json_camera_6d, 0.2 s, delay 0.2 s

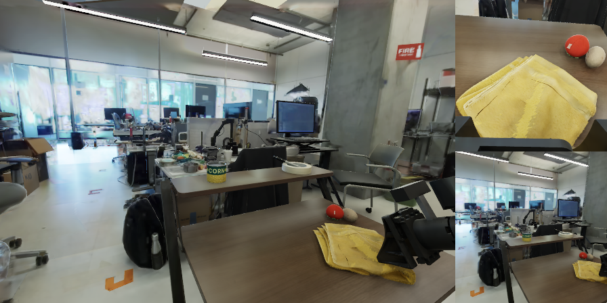R 372 243 462, -37 41 84, 89 -10 44, 44. Camera 342, 3 -98 -18
{"arm": {"position": [0.372, 0.243, 0.462], "rotation": [-0.263, -0.908, 0.325, 0.893, -0.102, 0.439], "gripper": 0.044}}

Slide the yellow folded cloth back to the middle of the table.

{"arm": {"position": [0.300, 0.262, 0.456], "rotation": [-0.201, -0.911, 0.360, 0.912, -0.041, 0.407], "gripper": 0.044}}
